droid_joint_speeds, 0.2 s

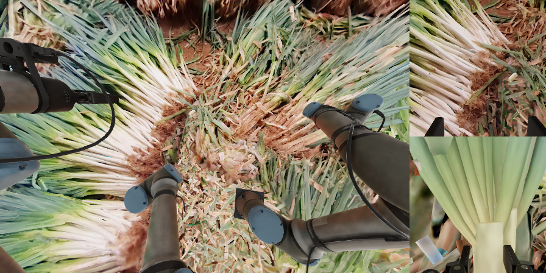R joints -113 -130 -94 -31 66 29, 560 -782 196, 5 -48 -87, -82 -52 24, 39. L joints -45 -54 -109 -86 73 40, 374 349 617, 47 2 -88, 2 -100 0, 87. Camera 219 -40 947, 20 10 -98, 14 -99 -7

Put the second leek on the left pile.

[0.00, -0.02, 0.01, 0.01, 0.00, 0.00, 0.56, 0.00, 0.00, 0.00, 0.00, 0.00, 0.00, 0.00]
